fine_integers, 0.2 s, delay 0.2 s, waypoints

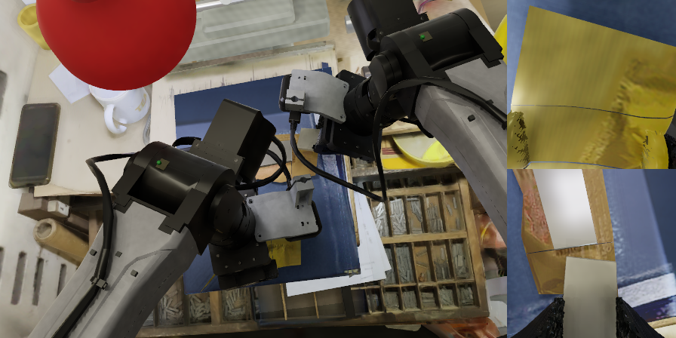R 418 9 162, 5 49 -87, 99 -12 -1, 34. L 279 105 150, 3 -9 -100, -96 -27 0, 83. Camera 168 10 710, 35 16 -92, 5 -99 -15
41818,911,16215,-20570,-18116,-5358,3369,27871,10499,15015,24568,-18661,1159,8288

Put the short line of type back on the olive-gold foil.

41822,910,16209,-20600,-18095,-5411,2865,27793,10715,13063,24633,-18601,1079,7830
